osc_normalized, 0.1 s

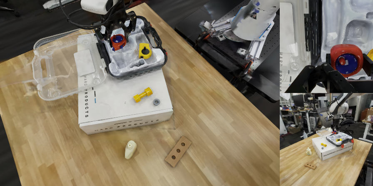R 584 -228 209, -1 3 -100, -95 32 2, 52. Camera 807 147 650, -30 -35 -89, -76 65 0

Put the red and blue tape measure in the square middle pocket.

[-0.028, -0.019, -0.060, 0.002, 0.001, 0.026, 0.70]
